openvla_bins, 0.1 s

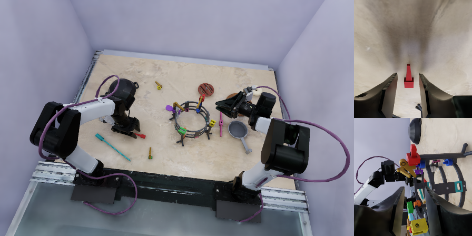R 194 -60 849, -78 -43 45, 21 50 84, 31. L -206 75 914, 4 49 87, 33 -83 46, 34. Camera 864, 2 -47 -88

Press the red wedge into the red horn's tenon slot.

128 128 128 128 128 128 93 128 128 129 128 128 128 100
